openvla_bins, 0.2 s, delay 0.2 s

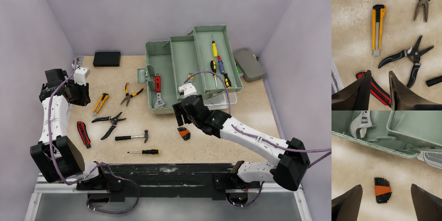R 91 8 899, -27 -33 91, 92 -35 15, 70. L -368 -53 928, 16 -16 97, 97 23 -12, 28. Camera 972, 0 -48 -88

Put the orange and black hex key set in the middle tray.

129 135 136 125 127 125 197 128 128 128 128 128 128 77
